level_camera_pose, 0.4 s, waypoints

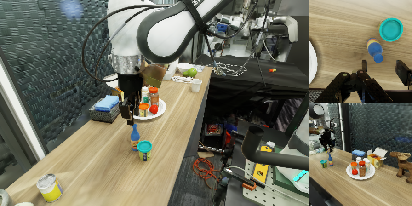R -70 329 449, 0 100 0, -22 0 -98, 46. Camera 470, 0 52 85, 100 0 0
R483582362500600500478500402046

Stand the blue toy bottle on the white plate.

R483591362500600500478500402046
